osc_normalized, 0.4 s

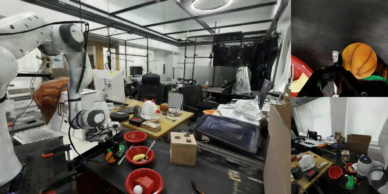R 432 162 31, 9 -18 -98, -48 86 -20, 61. Camera 164 -563 564, 57 80 -21, 82 -58 1

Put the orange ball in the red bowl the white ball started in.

[-0.094, -0.038, 0.172, 0.000, 0.000, 0.000, 0.52]
